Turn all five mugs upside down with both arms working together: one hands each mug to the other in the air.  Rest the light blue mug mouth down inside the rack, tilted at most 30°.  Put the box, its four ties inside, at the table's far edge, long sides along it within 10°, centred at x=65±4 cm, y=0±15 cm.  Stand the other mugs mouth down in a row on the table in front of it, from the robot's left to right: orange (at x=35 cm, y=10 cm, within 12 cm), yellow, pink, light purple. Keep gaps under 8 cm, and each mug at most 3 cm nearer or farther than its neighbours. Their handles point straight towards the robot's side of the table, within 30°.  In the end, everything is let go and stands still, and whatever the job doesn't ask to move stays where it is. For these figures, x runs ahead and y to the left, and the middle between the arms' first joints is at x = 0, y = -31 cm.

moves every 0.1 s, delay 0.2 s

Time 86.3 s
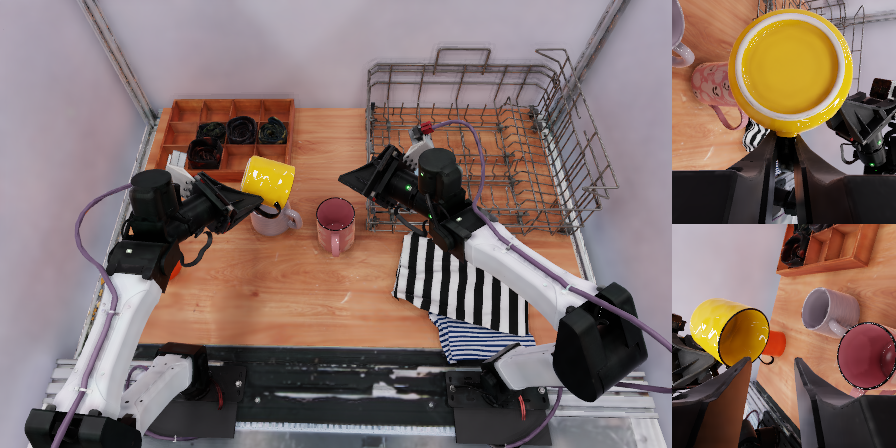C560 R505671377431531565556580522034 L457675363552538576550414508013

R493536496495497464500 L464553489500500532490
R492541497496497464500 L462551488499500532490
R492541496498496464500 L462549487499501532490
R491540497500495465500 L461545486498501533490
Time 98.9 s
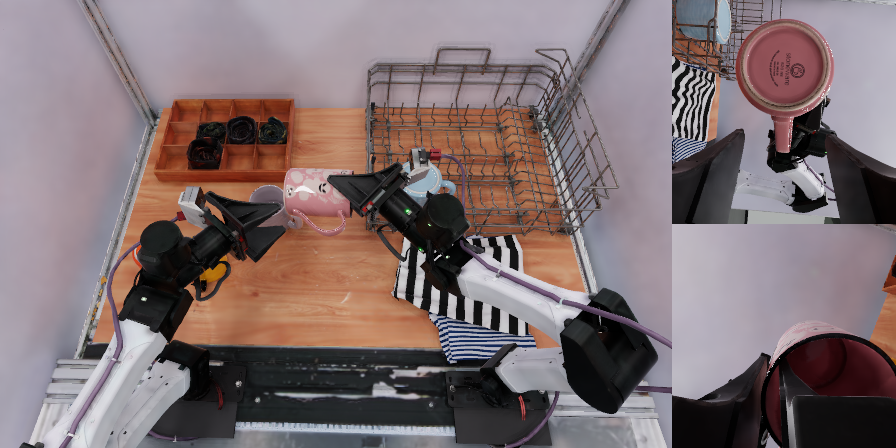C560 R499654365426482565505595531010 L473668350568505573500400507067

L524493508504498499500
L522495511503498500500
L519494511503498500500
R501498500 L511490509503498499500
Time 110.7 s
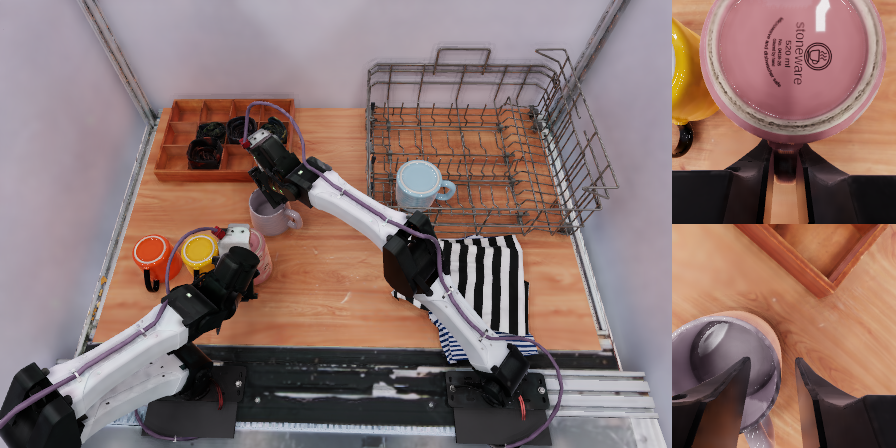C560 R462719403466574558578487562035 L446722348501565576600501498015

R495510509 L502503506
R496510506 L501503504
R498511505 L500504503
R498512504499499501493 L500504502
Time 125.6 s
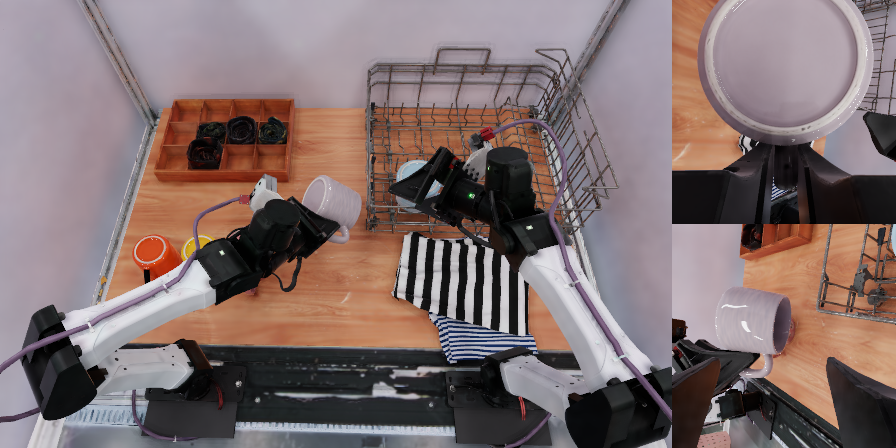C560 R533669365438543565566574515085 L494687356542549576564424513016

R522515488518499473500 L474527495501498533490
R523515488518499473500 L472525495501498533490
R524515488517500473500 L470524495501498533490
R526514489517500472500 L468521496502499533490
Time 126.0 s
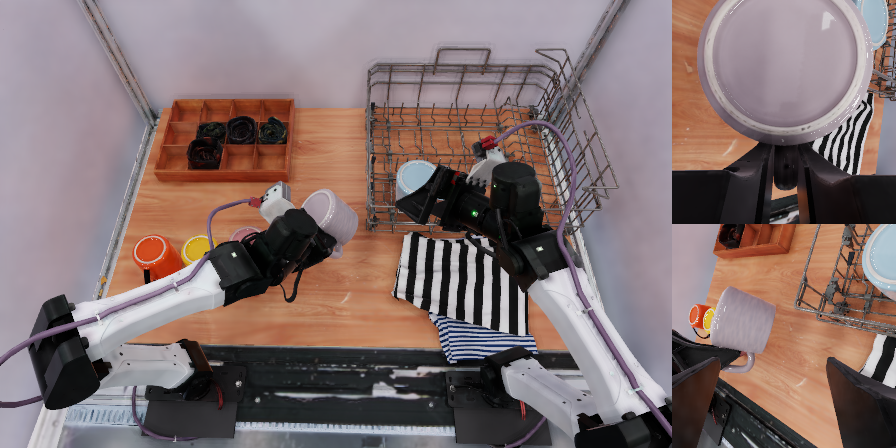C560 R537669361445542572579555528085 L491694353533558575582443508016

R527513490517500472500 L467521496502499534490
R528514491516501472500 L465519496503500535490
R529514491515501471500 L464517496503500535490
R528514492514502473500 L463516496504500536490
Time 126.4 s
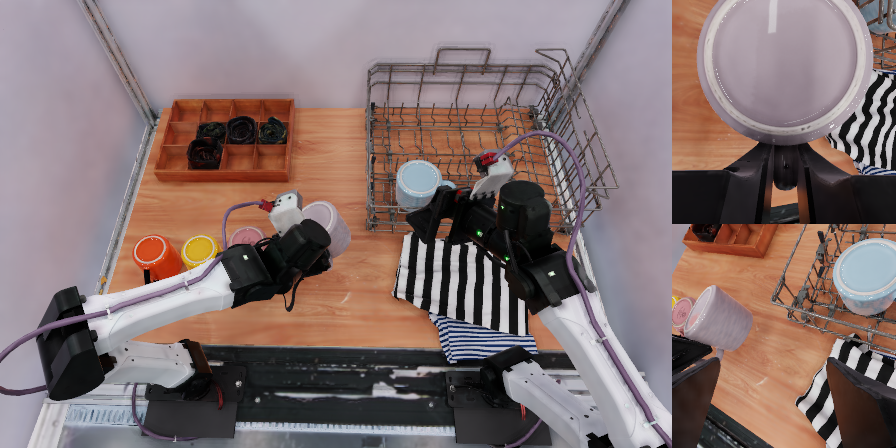C560 R543669357453539579587531537085 L488700350523564574593464502016

R527514494512502474500 L461514497504500536490
R521515497508502480500 L465515500504498529490
R514513500504502486500 L468514502504496523490
R509512502501502490500 L471513504504494517490
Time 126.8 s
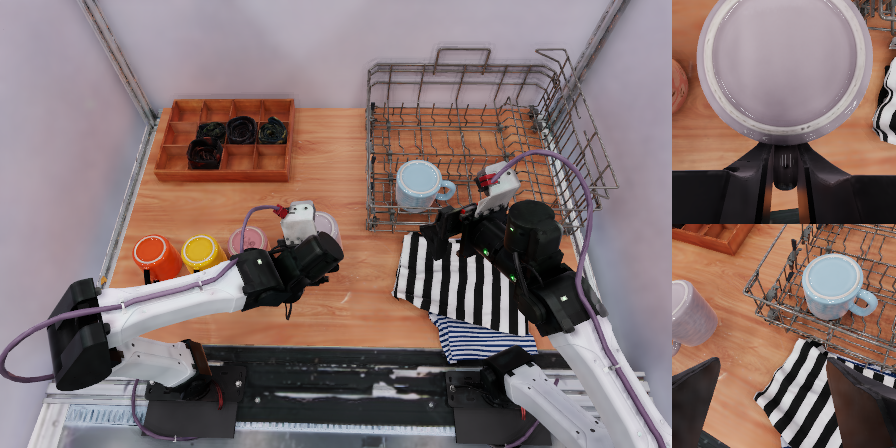C560 R549668353460536584591508540085 L484705348514567573599486495016

R506514502499501493500 L473516504503494515490
R505513502499501494500 L473518503503494514490
R504512502499501495500 L474518503503494513490
R503511502499501496500 L476516503503494512490
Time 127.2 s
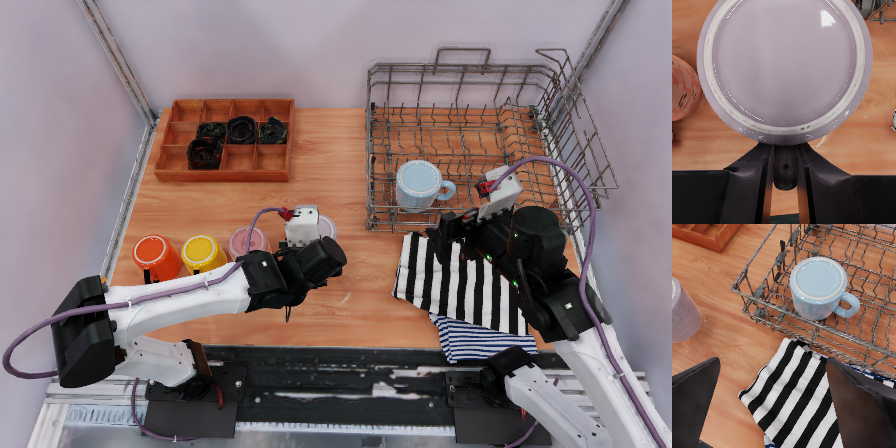C560 R550669353462536585592502540085 L483707348511567574599490493016

R502507502 L477515504503493512490
R501503501 L477513504503493512490
L476511504503493512490
L476508503503493512490
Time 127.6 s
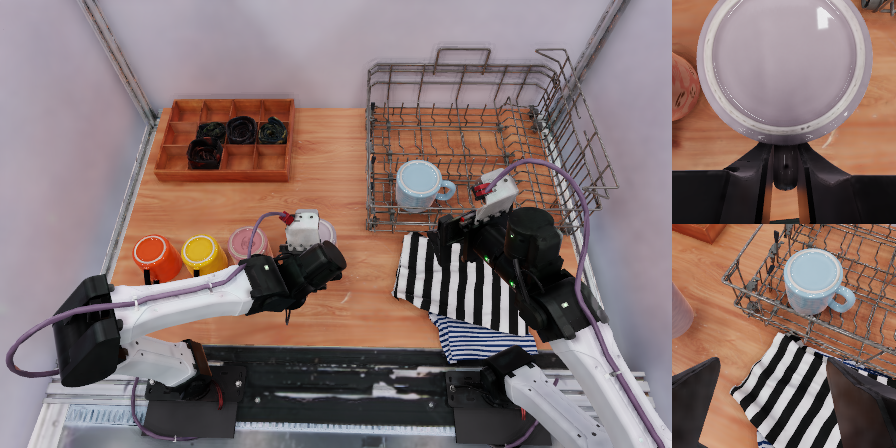C560 R551671353464538585592500539085 L483710348511567574599491493016

L476507503503493512490
L476506503503493512490
L475506503503493511490
L476505503503494511490
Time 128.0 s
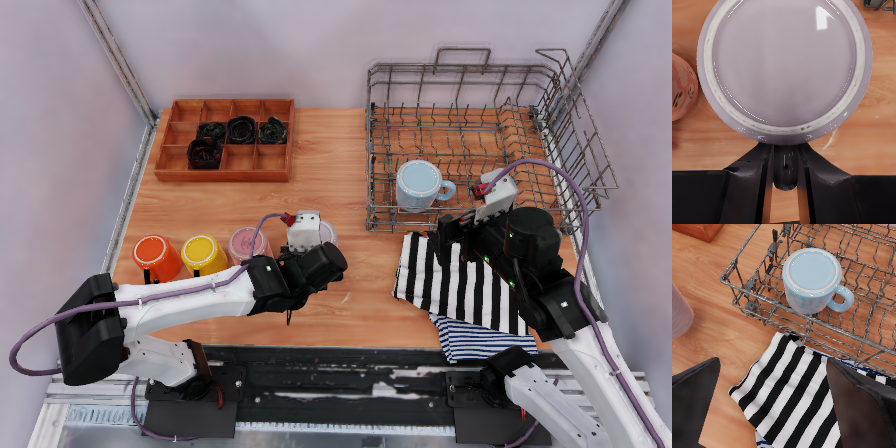C560 R551672353464538585592500539085 L483711348510567574599492494016

L478504501502495510490
L481504501501496508490
L486503500500497506490
L490502499500498504490
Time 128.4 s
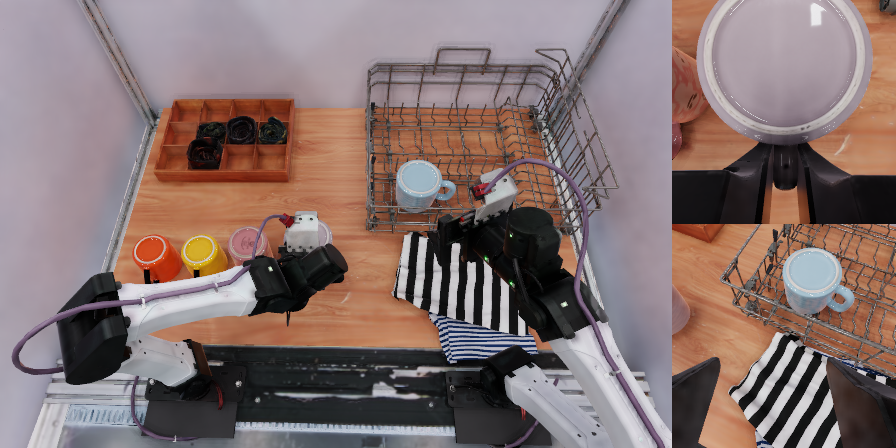C560 R551672353464538585592500539085 L480711349504565576600498497016

L494501500
L497501500
hold
hold
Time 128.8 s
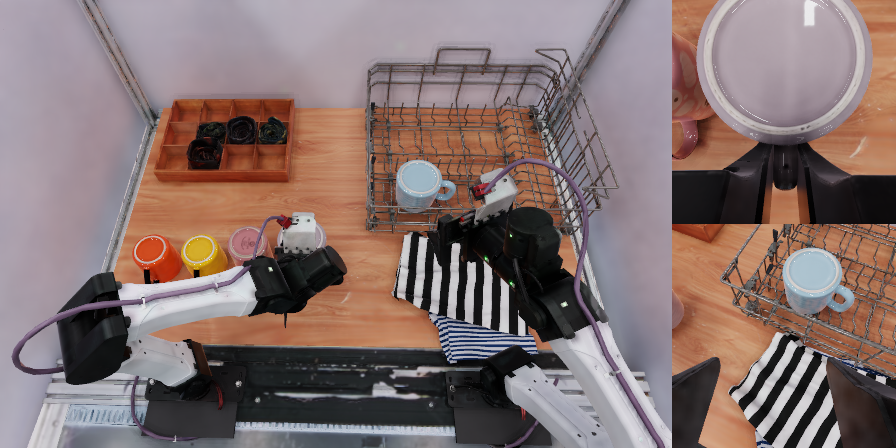C560 R551672353464538585592500539085 L477711348500565576600502498016

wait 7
L501511500
L501523499
L501528499
L504526501
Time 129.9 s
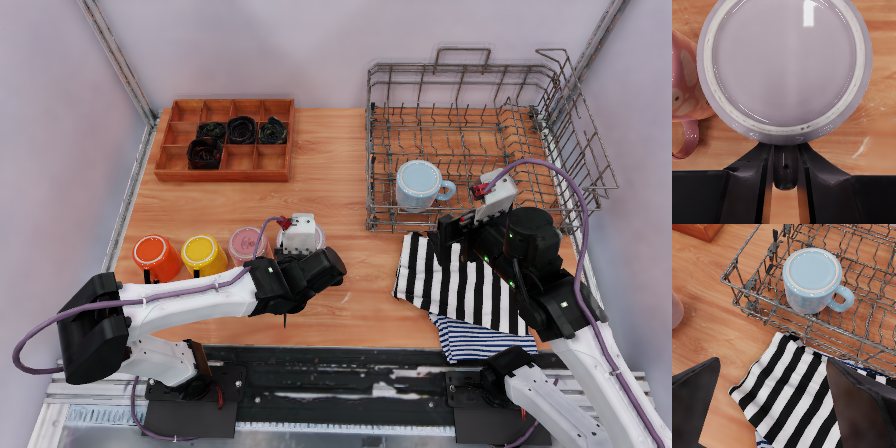C560 R551672353464538585592500539085 L476714348499565576600503498016

L507517503502500497490
L510512505503500496490
L509509504502500496490
L508508504502500497490
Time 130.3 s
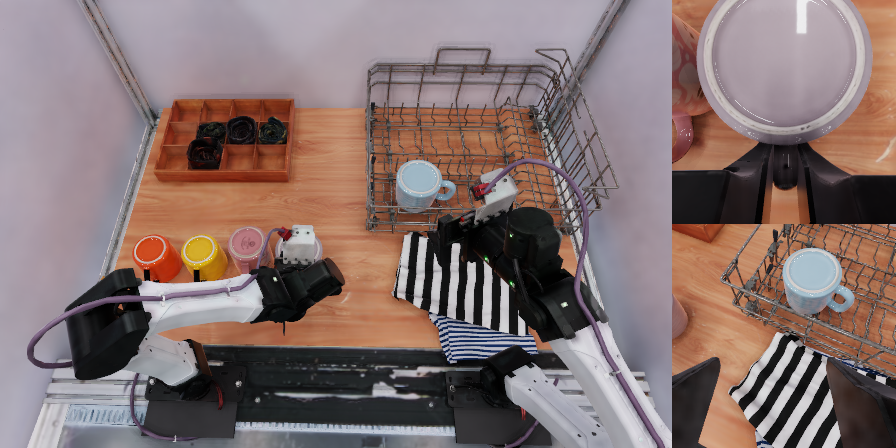C560 R551671353464538585592500539085 L475722347498566575600505498016

L506504503502500497490
L505504502
L503504501
L503504500
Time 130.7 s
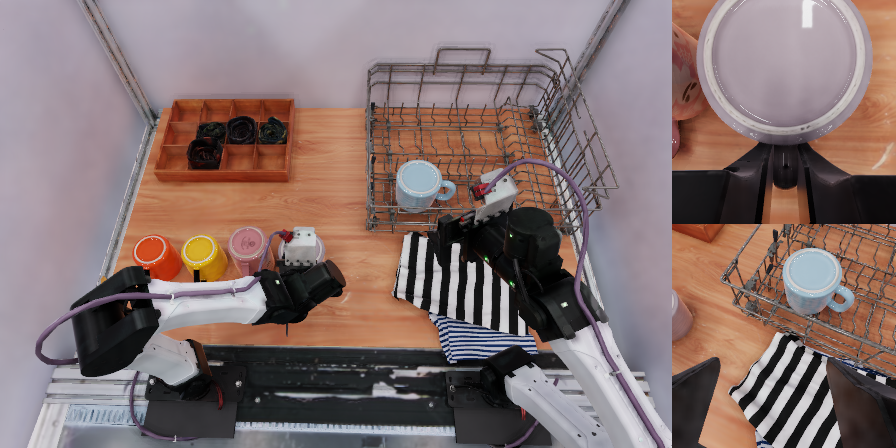C560 R551671353464538585592500539085 L476724348499565576600503499016

L502504500
L502504499
L501504499
L501504499
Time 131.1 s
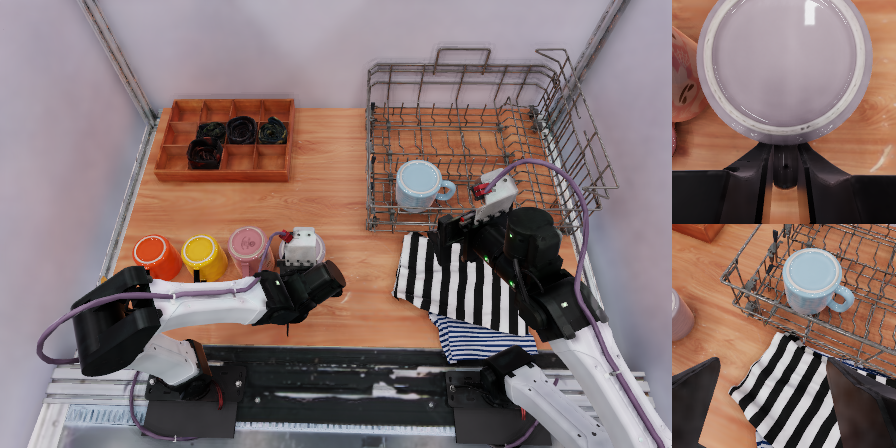C560 R551671353464538585592500539085 L477724348499564577600502499016

L501503498499501500532
L501503498499501501532
L500503498498501501529
L499504496498501501500
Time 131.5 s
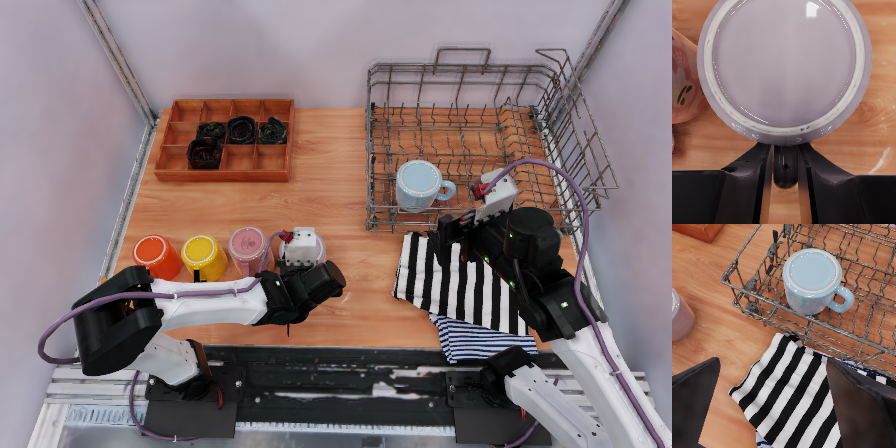C560 R551671353464538585592500539085 L477724349500563578600501500044

L499504496497501501500
L499504496497501501500
L499504496497501501500
L499504496497501501500
L499503496
L499503497
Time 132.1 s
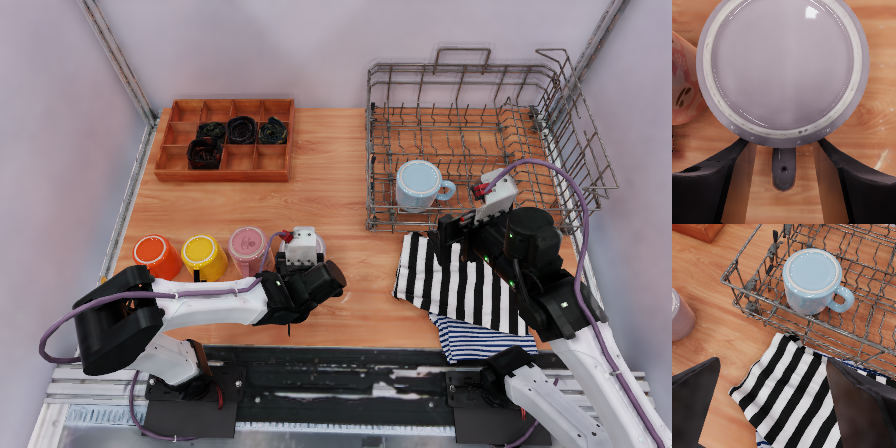C560 R551671353464538585592500539085 L477724349500563577600501500046

L500502498
L500496497
L500491496
L501481491
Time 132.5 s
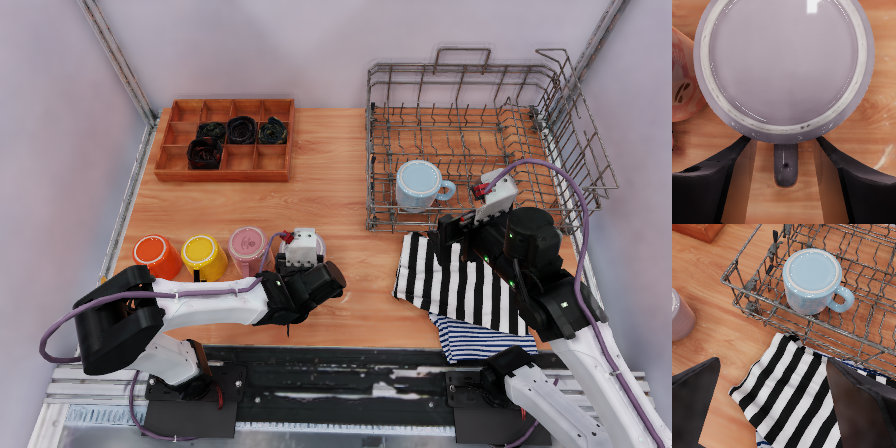C560 R551671353464538585592500539085 L476725348499565576600502499046

L503471489
L505458487503500497518
L503452486504499496518
L499450484504498498531
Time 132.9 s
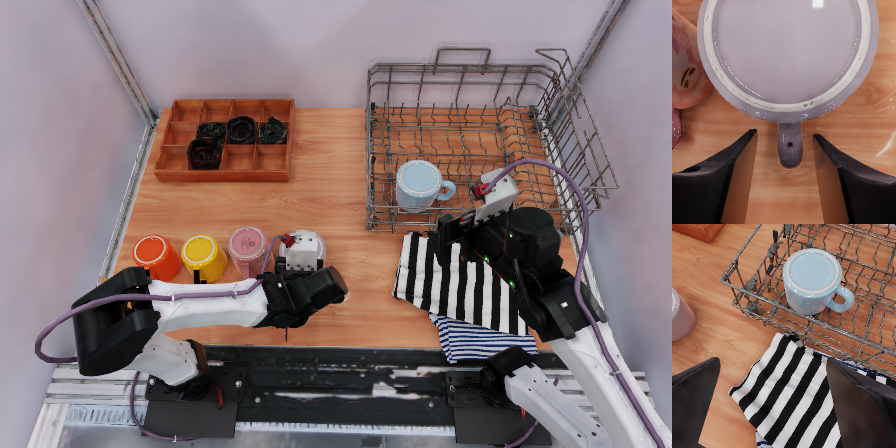C560 R551671353464538585592500539085 L477722344500567574600504497051

L494451483503497500519
L487451488501496500517
L480451493499495499505
L466453506495495496500
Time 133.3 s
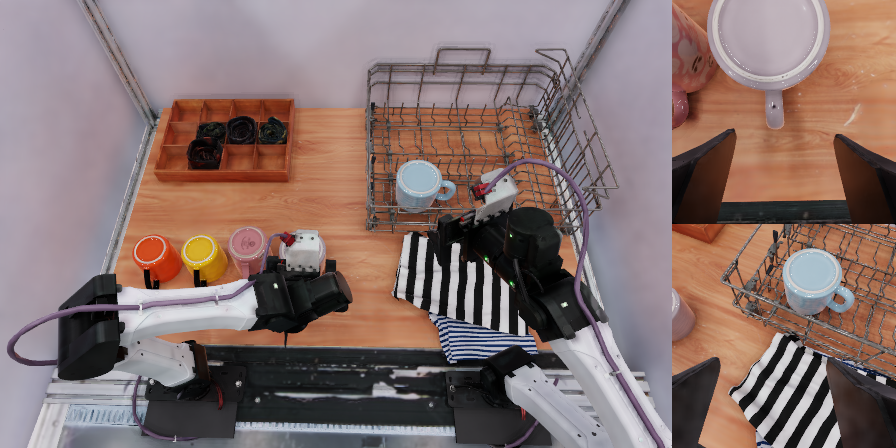C560 R551671353464538585592500539085 L479708338503567574600501496084

L457456515491496493500
L452464520492498492500
L456469517494504492500
L464475513496509493500
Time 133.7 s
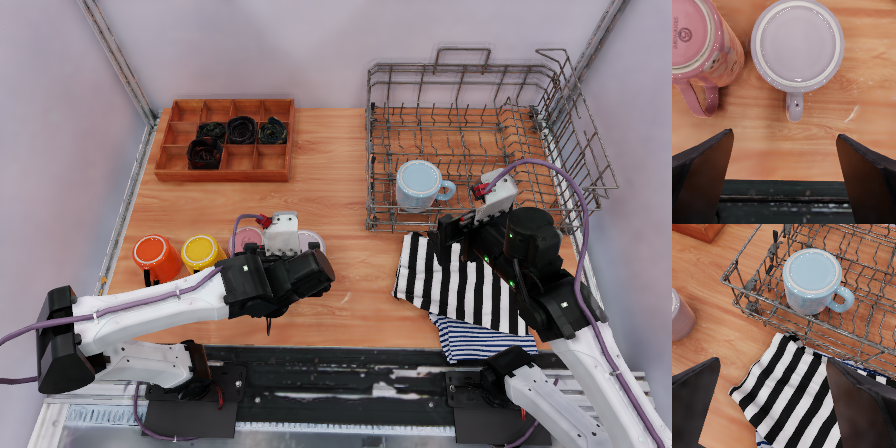C560 R551671353464538585592500539085 L468697342501571570600493506085

L478483508497511495500
L477486509501511497500
L477486510505512497500
L470483513508512496500
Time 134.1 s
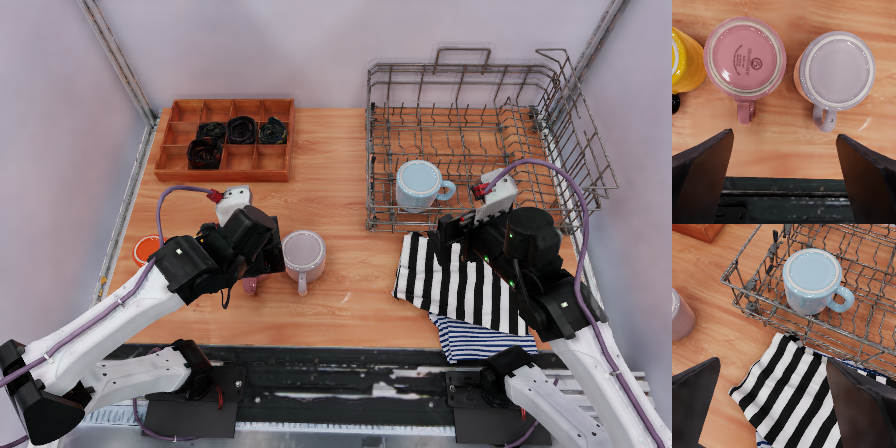C560 R551671353464538585592500539085 L456692345507574567599487505085

L476485512509510497500
L478486513511511499500
L478489515512512502500
L468490518514511503500
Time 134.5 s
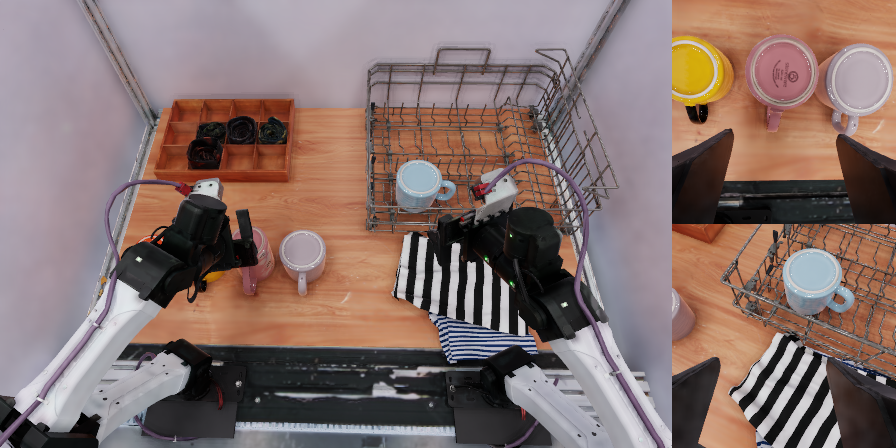C560 R551671353464538585592500539085 L445688347510571569599484501085

L476488516513509502500
L479486517515512504500
L480487518515513506500
L473488519515510507500
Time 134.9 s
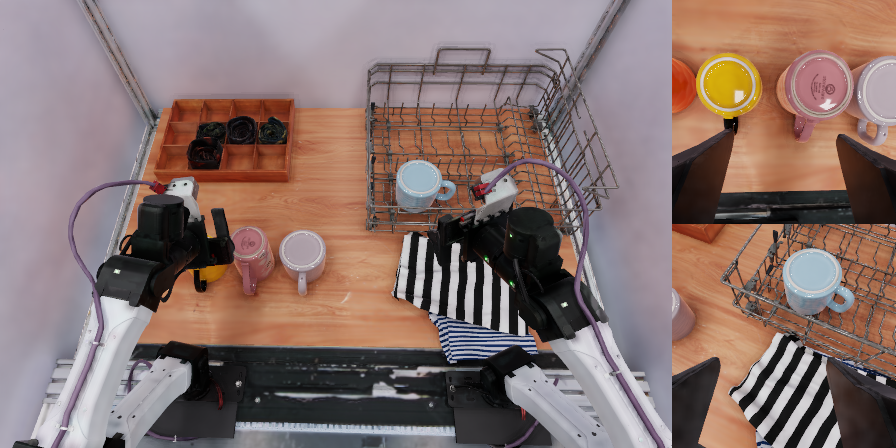C560 R551671353464538585592500539085 L434688350510568573599486499085

L474488518515509507500
L482486517515510506500
L486486515514510506500
L488486514513509506500
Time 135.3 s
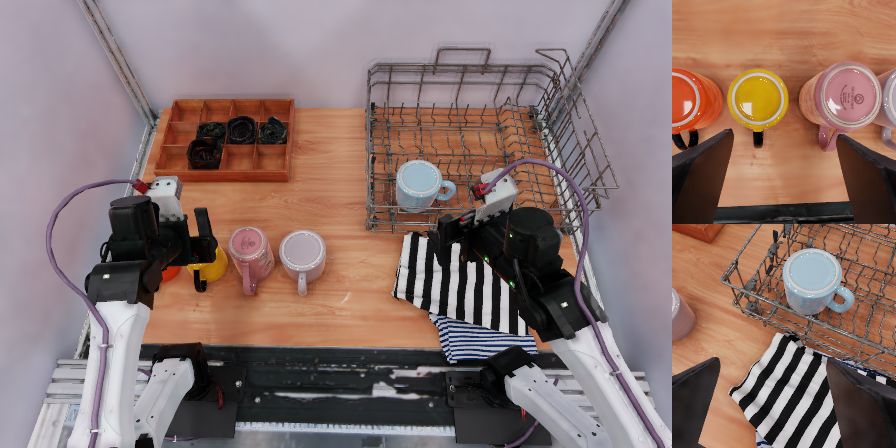C560 R551671353464538585592500539085 L424689353508564577600491497085

L491485513512508505500
L492487512511507505500
L493488512510506504500
L492490511509505504500
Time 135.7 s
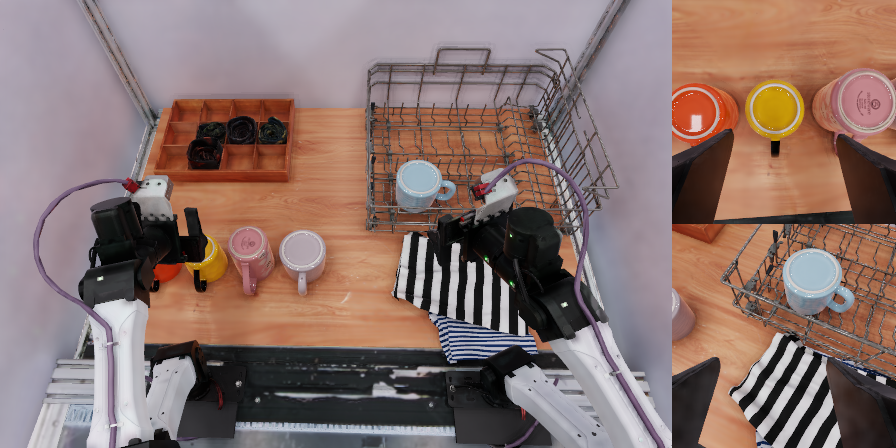C560 R551671353464538585592500539085 L420688354509560580600494493085

L492490511509505504500
L492490511509504504500
L495491510508504504500
L497491509508504503500
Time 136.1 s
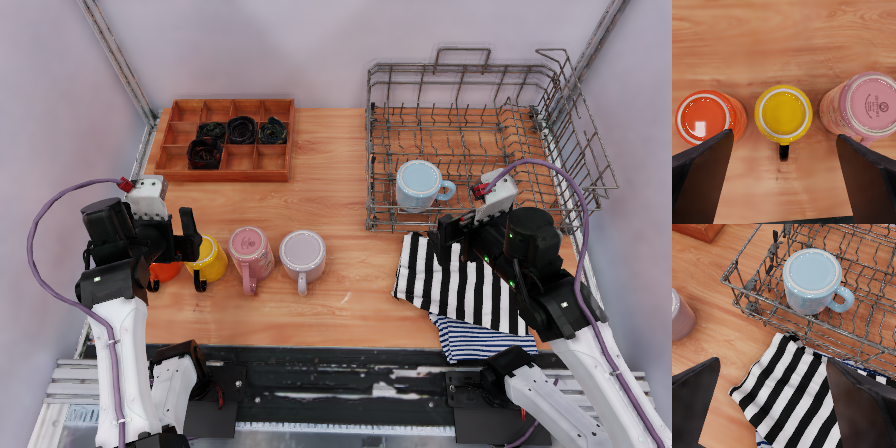C560 R551671353464538585592500539085 L417687355509558581600496492085

L499491509507504503500
L499491508507503502500
L499491508506503502500
L499491508506503502500
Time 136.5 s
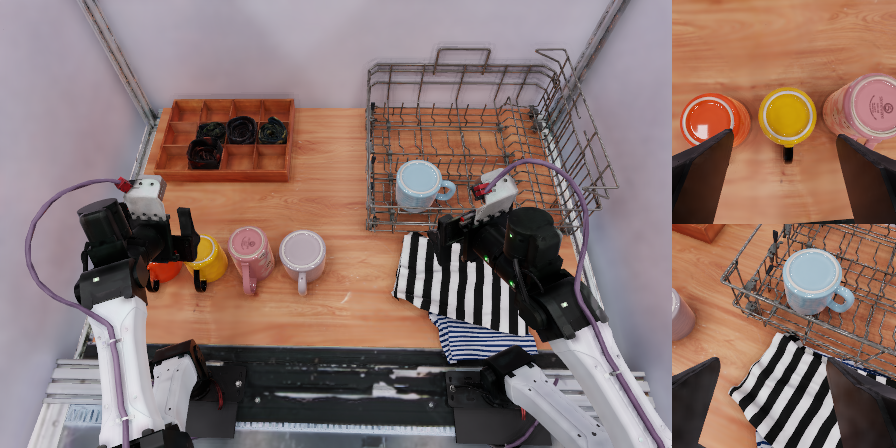C560 R551671353464538585592500539085 L417687355509557581600496491085

L499492507506503502500
L499494505504502502500
L500497503503501501500
hold
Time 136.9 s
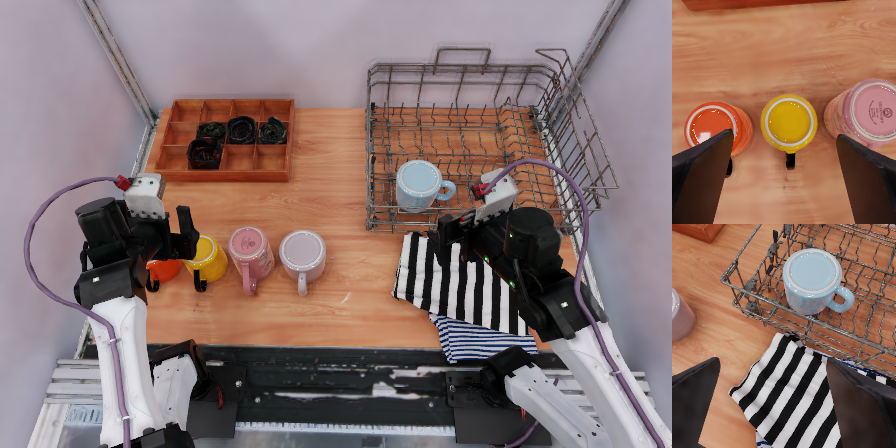C560 R551671353464538585592500539085 L417685357510553584599499488085

hold
hold
hold
hold
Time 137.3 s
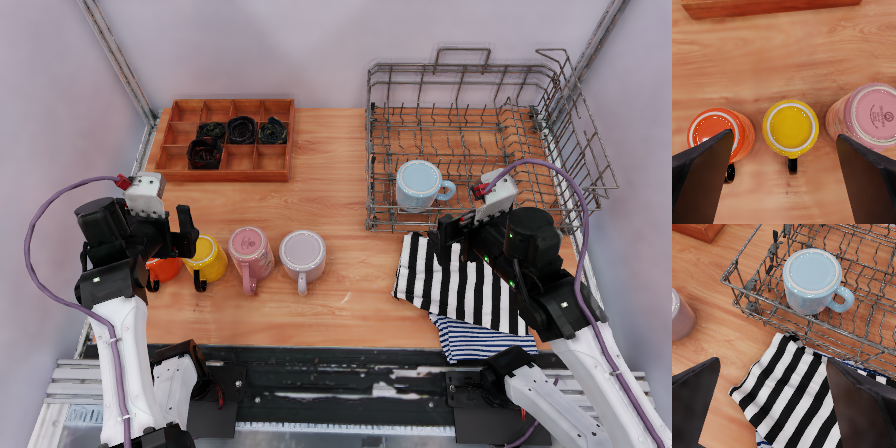C560 R551671353464538585592500539085 L417685358511553584599499488085

hold
hold
hold
hold
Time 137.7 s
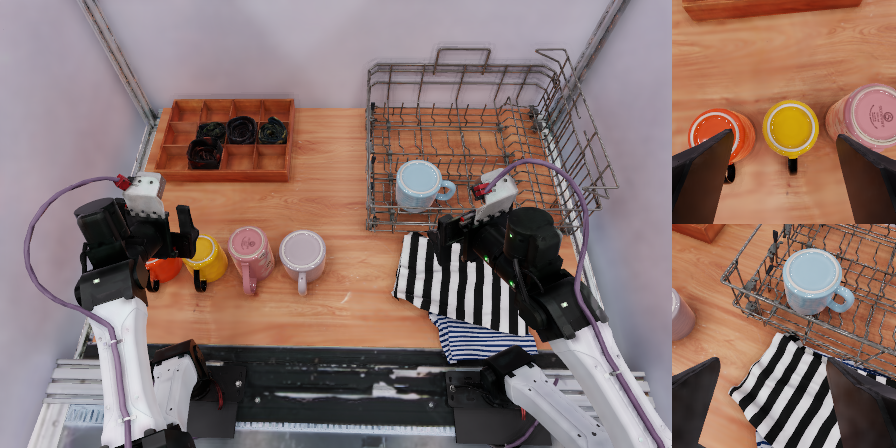C560 R551671353464538585592500539085 L417685357510552585599499488085

hold
hold
hold
hold
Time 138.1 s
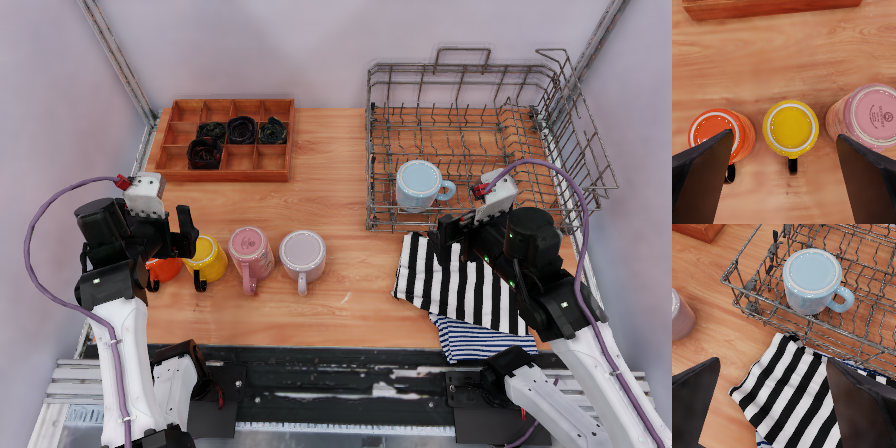C560 R551671353464538585592500539085 L417685357510552585599499488085

hold
hold
hold
hold
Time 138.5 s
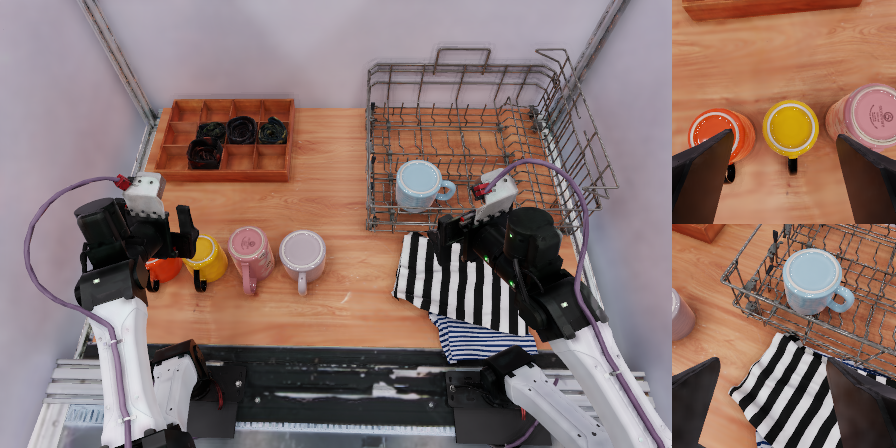C560 R551671353464538585592500539085 L417685357510552585599499488085

hold
hold
hold
hold
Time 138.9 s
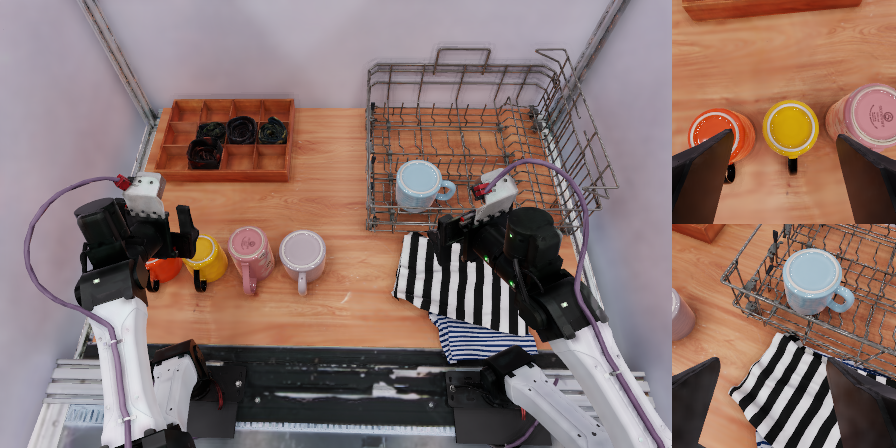C560 R551671353464538585592500539085 L417685357510552585599499488085

done
